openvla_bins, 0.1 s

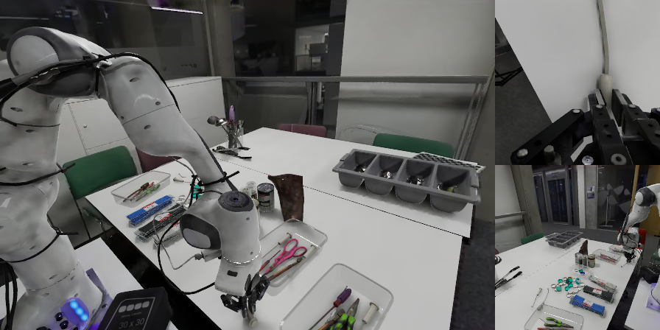R 2 380 630, 7 91 41, 89 -25 38, 14. Camera 627, -7 -91 -41

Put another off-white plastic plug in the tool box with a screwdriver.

127 120 124 127 131 130 1
